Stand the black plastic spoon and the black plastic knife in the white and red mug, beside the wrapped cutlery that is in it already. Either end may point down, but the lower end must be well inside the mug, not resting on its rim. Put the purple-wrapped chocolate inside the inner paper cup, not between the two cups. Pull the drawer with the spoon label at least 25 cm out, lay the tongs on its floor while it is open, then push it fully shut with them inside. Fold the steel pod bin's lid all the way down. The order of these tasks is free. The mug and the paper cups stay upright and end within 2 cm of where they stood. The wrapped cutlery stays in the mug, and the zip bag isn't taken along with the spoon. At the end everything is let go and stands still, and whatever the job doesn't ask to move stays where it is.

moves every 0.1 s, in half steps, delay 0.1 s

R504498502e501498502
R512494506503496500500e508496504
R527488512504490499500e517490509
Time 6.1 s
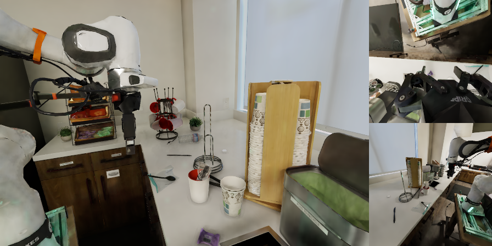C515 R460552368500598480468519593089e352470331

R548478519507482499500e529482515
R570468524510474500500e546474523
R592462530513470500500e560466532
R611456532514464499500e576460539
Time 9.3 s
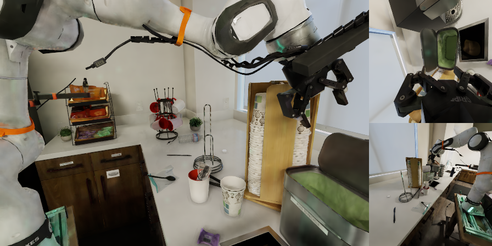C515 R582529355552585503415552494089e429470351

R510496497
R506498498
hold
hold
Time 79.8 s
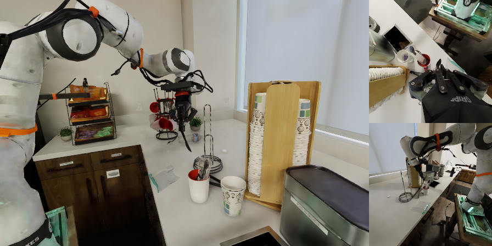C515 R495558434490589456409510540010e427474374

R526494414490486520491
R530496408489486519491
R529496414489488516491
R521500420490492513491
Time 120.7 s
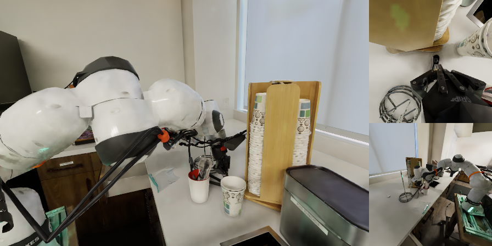C515 R541615428522596484442500418001e467515341

hold
hold
hold
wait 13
R501508504500502500514
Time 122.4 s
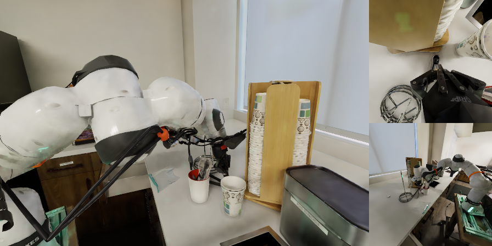C515 R541614428522596484443500418001e467515341

R501512507501504502514
R500516510502506503524
R500518513502506503514
R500520513504508505527
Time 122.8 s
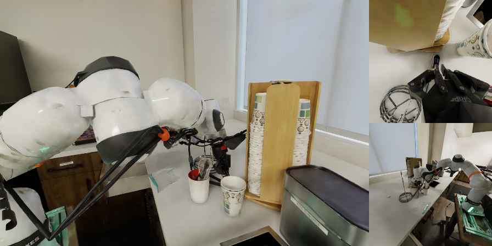C515 R541615429521596484442499418019e467515342

R500522513504508505517
R500526513502508503520
R500530510502508503512
R499536508503506500500
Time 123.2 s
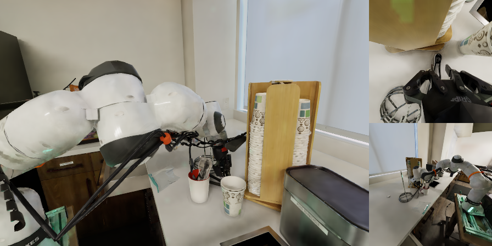C515 R541618430519597484441499419046e468518343

R501536507503506500500
R502532506
R505528506
R506524508
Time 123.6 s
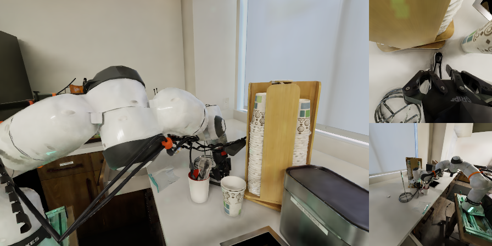C515 R540622430517597484440497420047e469520345

R509524508505502496500
R509520508504502495500
R510520510504502495500
R511522511505502494500
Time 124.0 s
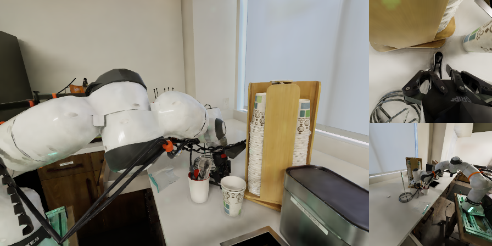C515 R540625430516597483440496420047e469521345

R511518511505502494500
R513514510505502494500
R512510509505502494500
R513506510505502494500
